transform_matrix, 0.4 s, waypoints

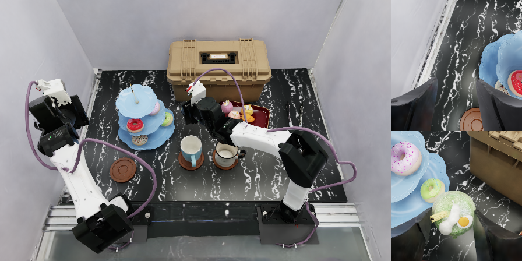R 374 63 183, 79 54 -29, 56 -83 0, 50. L 277 443 286, 84 27 -48, 31 -95 1, 49. Camera -184 20 947, 51 2 -86, -1 -100 -3
right matrix: 0.236 0.565 0.791 0.374 0.167 -0.825 0.539 0.063 0.957 0.005 -0.289 0.183; gripper: 0.050
left matrix: 0.453 0.306 0.837 0.277 0.151 -0.952 0.266 0.443 0.879 0.006 -0.478 0.286; gripper: 0.049

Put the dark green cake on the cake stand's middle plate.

right matrix: 0.097 0.809 0.580 0.328 0.137 -0.588 0.797 0.161 0.986 0.002 -0.168 0.170; gripper: 0.043
left matrix: 0.452 0.305 0.838 0.277 0.151 -0.952 0.265 0.443 0.879 0.007 -0.477 0.286; gripper: 0.050
